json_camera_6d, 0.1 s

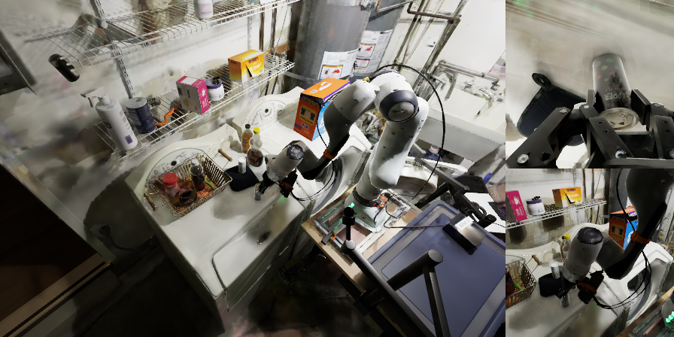R 32 104 1162, -38 48 79, -43 66 -62, 41. Camera 988, 2 -67 -74
{"arm": {"position": [0.032, 0.104, 1.162], "rotation": [0.817, 0.575, 0.045, -0.430, 0.659, -0.617], "gripper": 0.041}}

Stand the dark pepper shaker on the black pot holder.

{"arm": {"position": [0.033, 0.102, 1.161], "rotation": [0.818, 0.574, 0.045, -0.429, 0.660, -0.617], "gripper": 0.001}}
